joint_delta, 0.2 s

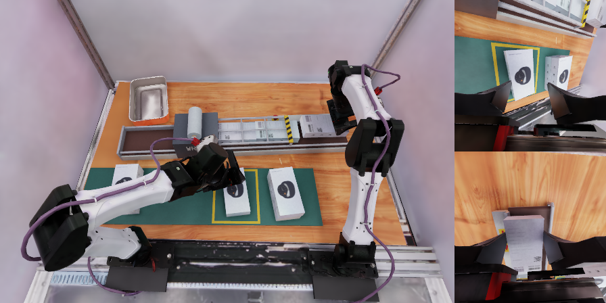R joints 0 136 127 -77 27 85, 475 -349 83, 5 -46 -89, -100 -8 -2, 79. L joints -50 75 45 -17 -9 -58, 222 39 109, 54 -40 -74, 6 -86 51, 86. Camera -111 20 855, 50 4 -86, 5 -100 -2

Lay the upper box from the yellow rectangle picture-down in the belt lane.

R502497516459524507488 L497498472488483491500
